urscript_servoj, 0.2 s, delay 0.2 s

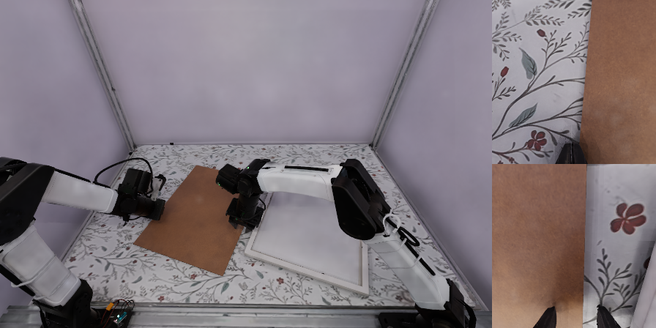R joints 57 141 120 -59 -3 75, 274 36 16, 6 17 -98, -31 -93 -18, 30. L joints -14 94 35 4 -6 2, 353 331 14, 60 -5 -80, -22 -97 -10, 0. Camera -179 3 650, 77 2 -63, 2 -100 -2
servoj([0.9933, 2.4574, 2.0869, -1.0313, -0.0550, 1.3105]) # right
rq_move(168) # right
servoj([-0.2377, 1.6325, 0.6176, 0.0724, -0.0960, 0.0408]) # left
rq_move(255) # left

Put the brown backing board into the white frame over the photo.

servoj([0.9929, 2.4603, 2.0827, -1.0396, -0.0562, 1.3088]) # right
rq_move(170) # right
servoj([-0.2557, 1.6209, 0.6030, 0.0567, -0.0170, 0.0434]) # left
